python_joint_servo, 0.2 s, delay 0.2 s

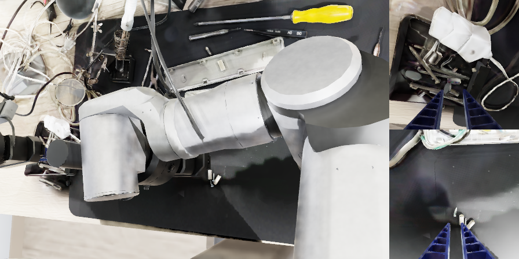R joints -68 -12 81 -99 -59 87 9, 178 56 45, 0 0 -100, 6 -100 0, 17. L joints -33 99 -73 -115 77 41 46, 189 423 52, 0 -1 -100, 18 -98 1, 30. Camera 179 -209 696, 10 38 -92, 3 -92 -38
right.servo_j([-1.192, -0.216, 1.418, -1.729, -1.024, 1.511, 0.154])
right.gripper.move(0.017)
left.servo_j([-0.568, 1.735, -1.272, -2.001, 1.340, 0.713, 0.805])
left.gripper.move(0.030)

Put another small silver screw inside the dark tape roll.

right.servo_j([-1.194, -0.218, 1.421, -1.728, -1.026, 1.506, 0.156])
left.servo_j([-0.577, 1.769, -1.263, -2.029, 1.362, 0.721, 0.814])
left.gripper.move(0.029)
